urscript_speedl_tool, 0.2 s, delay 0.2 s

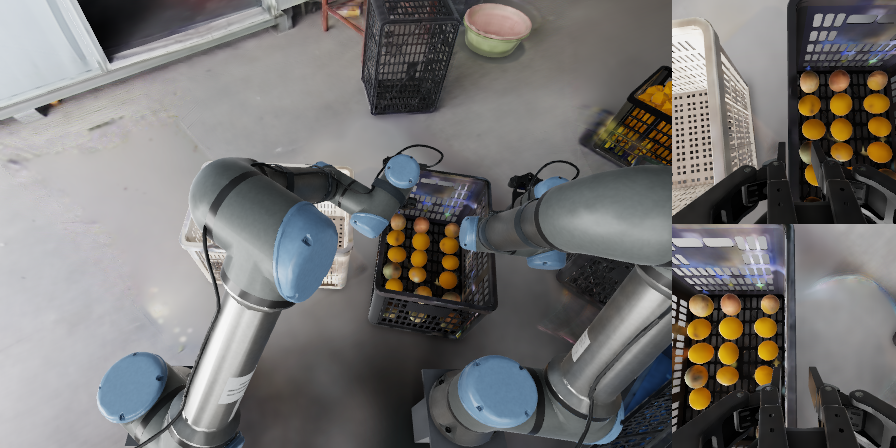R 503 916 610, 6 93 35, 98 0 -18, 27. L 179 913 670, 6 93 36, 99 0 -17, 26. Camera 1288, 2 83 55, 100 -2 0

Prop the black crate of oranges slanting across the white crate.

speedl(in_tool([0.109, 0.001, 0.114, 0.00, -0.63, 0.00]), a=5) # right
rq_move(76) # right
speedl(in_tool([0.109, 0.000, 0.117, -0.01, -0.66, -0.01]), a=5) # left
rq_move(77) # left
